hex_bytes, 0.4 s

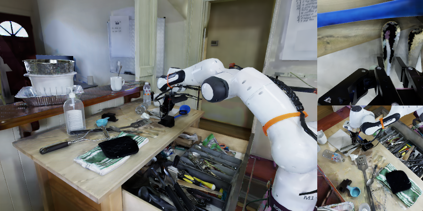R 57 444 1194, -15 98 15, -71 0 -70, 24. Camera 464, 1 30 95, 100 -2 0

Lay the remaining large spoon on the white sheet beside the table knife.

7F480C7EC8168117FBA7C
